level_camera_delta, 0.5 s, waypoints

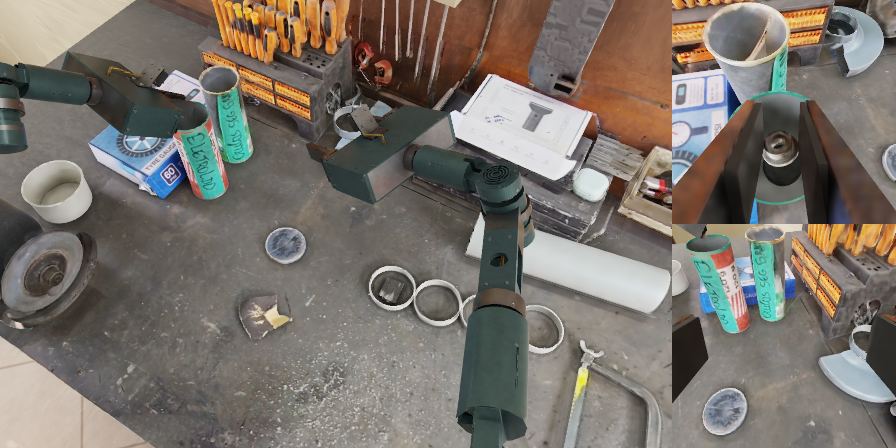R 3 586 543, -59 47 66, 74 0 67, 80. L -240 604 627, 49 68 55, 74 1 -67, 16. Camera 813, 0 83 56, 100 0 0

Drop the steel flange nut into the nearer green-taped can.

R500500500500500500501 L501499500499500499541
